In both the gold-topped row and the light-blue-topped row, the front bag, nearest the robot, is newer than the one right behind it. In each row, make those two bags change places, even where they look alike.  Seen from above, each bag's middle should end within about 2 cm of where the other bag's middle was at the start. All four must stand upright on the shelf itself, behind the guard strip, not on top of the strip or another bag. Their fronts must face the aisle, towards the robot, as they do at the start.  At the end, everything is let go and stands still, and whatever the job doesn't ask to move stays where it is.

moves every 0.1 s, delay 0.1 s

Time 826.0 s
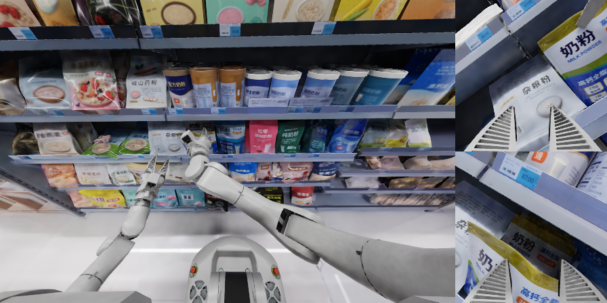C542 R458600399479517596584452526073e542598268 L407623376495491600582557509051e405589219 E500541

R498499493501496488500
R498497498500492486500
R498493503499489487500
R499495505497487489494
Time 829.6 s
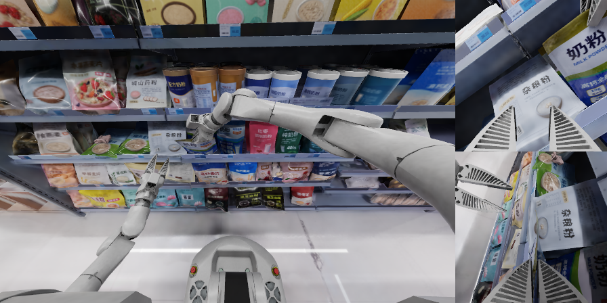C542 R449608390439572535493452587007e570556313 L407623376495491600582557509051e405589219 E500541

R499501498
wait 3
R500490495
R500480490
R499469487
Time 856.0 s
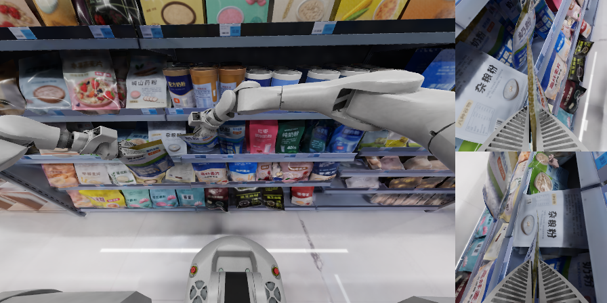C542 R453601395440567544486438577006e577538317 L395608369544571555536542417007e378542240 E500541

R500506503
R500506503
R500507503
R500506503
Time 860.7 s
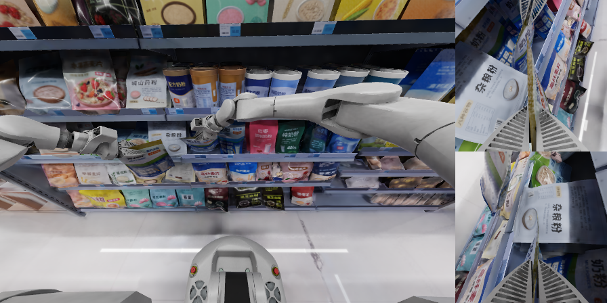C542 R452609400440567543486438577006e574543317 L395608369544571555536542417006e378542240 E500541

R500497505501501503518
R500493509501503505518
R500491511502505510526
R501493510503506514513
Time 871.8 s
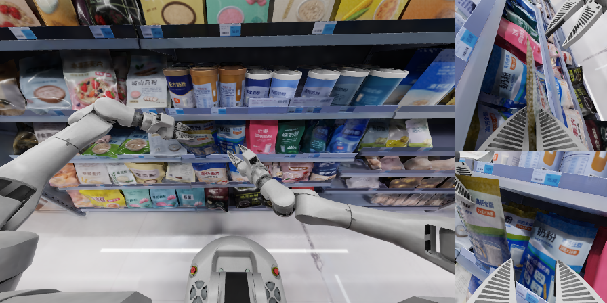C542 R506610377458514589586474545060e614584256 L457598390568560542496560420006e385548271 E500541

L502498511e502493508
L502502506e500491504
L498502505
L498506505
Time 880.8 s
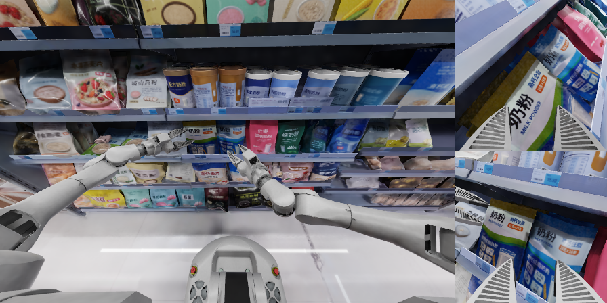C542 R506610377458514589586474545060e614584256 L443607405562522575547567442068e386559264 E500541

L499498497
L499498497
L499499497
L499499498
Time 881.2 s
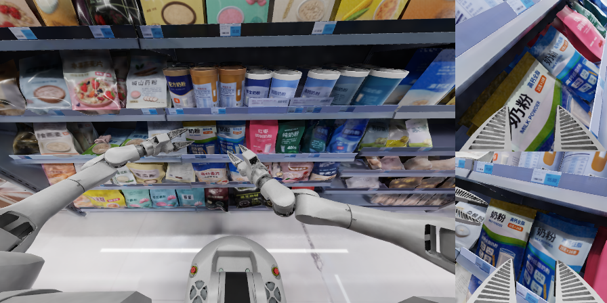C542 R506610377458514589586474545060e614584256 L443607404562522575547567442068e385559263 E500541

L499499498
L500498499
L500498499
L500498500
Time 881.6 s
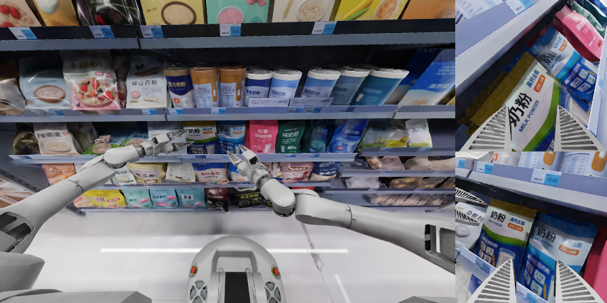C542 R506610377458514589586474545060e614584256 L443607403562522575547567442068e385559263 E500541

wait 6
L501499499500500498500e501504499
L503498497499499495500e502509494
L502501494497496491500e503516485
L499503490495494487500e504523476
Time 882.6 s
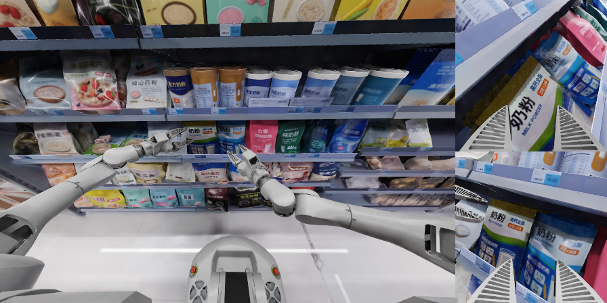C542 R506610377458514589586474545060e614584256 L443604403562518576551564443068e385561260 E500541

L492509483493492485500e505527467
L479513478492490484500e506528457
L466518471491488484500e507526450
L453521465491486484500e508521444
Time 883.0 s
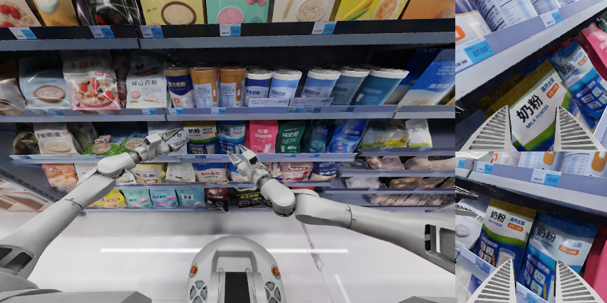C542 R506610377458514589586474545060e614584256 L435602398555510583570549447068e387570247 E500541

L445524460490485486500e509515441
L441525457490486490500e510509443
L446524457491488492500e509503449
L457521463492490494500e508500460
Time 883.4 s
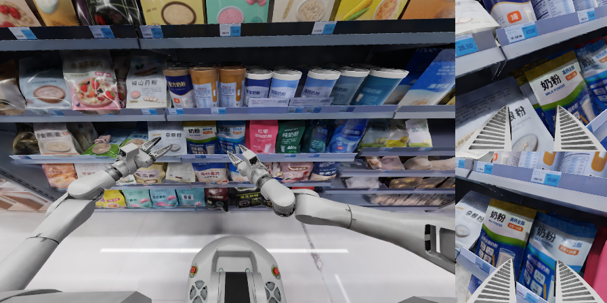C542 R506610377458514589586474545060e614584256 L412606384539511591586532459068e390575226 E500541

L474515475494494497500e505499474
L490510488497498499500e503499489
L498505496
L499503499
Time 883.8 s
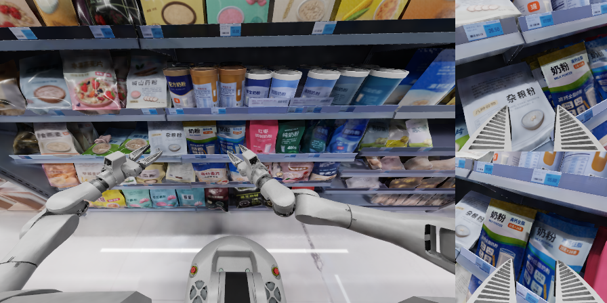C542 R506610377458514589586474545060e614584256 L403610376533515593590526464068e392575217 E500541

L500502499
L500502499
L500502499
hold
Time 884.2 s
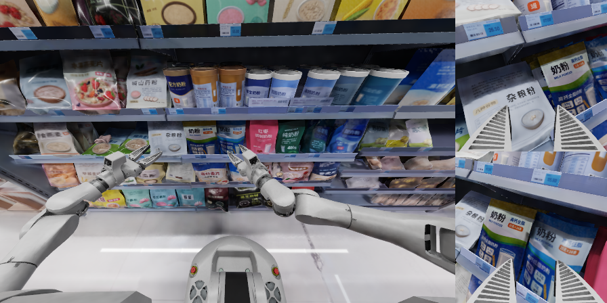C542 R506610377458514589586474545060e614584256 L403610376533515593590526464068e392575217 E500541

hold
hold
hold
hold
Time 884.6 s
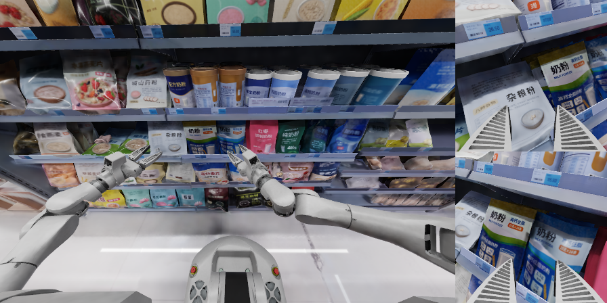C542 R506610377458514589586474545060e614584256 L403610376533515593590526464068e392575217 E500541

hold
hold
hold
hold
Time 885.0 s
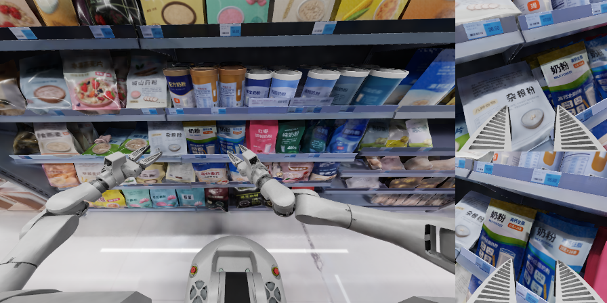C542 R506610377458514589586474545060e614584256 L403610376533515593590526464068e392575217 E500541

done
